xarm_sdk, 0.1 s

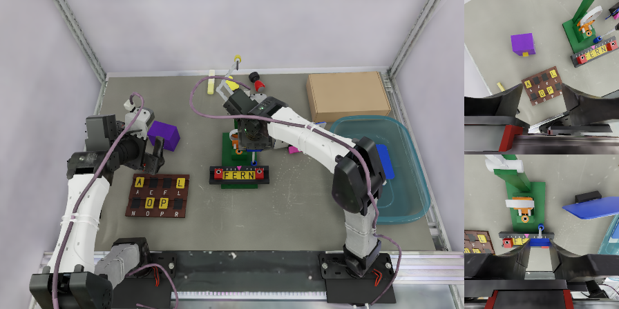R 325 -24 135, 43 1 -90, 1 -100 0, 44. L 265 276 201, 65 -29 -71, -40 -91 0, 91. Camera -167 8 959, 49 4 -87, 1 -100 -4
right.set_servo_cartesian([325.3, -24.2, 134.9, -179.9, -25.3, 0.8])
right.set_gripper_position(405)
left.set_servo_cartesian([264.8, 276.4, 201.3, 180.0, -45.0, -23.8])
left.set_gripper_position(845)

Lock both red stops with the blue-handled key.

right.set_servo_cartesian([324.7, -24.4, 129.1, -180.6, -24.5, 1.1])
right.set_gripper_position(304)
left.set_servo_cartesian([264.9, 276.5, 201.6, 180.0, -45.0, -23.8])
left.set_gripper_position(850)
